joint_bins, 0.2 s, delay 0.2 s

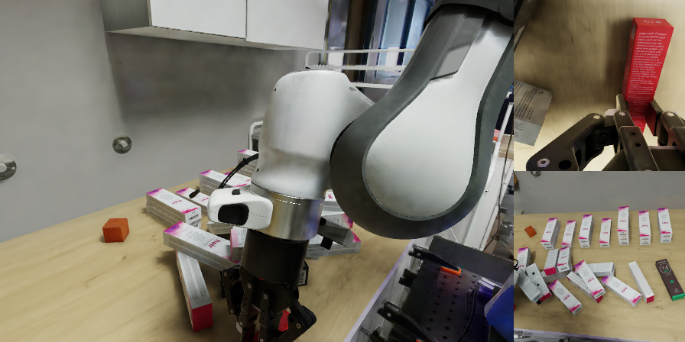R joints 24 8 26 -149 25 167 -64, 300 381 25, -1 26 -96, -100 1 1, 22. Camera 135 569 365, 62 -70 -35, -75 -66 2

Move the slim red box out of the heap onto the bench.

128 128 128 128 127 128 129 130
